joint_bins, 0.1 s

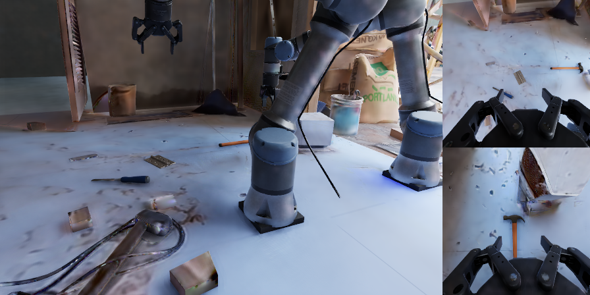R joints -50 -109 -91 -70 90 130, 550 -13 177, 0 0 -100, -100 2 0, 87. L joints -24 -66 -102 -89 65 62, 369 529 436, 47 2 -88, 0 -100 -3, 87. Camera -551 666 447, 87 -34 -35, -36 -93 0

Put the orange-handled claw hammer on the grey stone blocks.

129 115 127 141 128 129 255 128 128 128 128 128 128 254
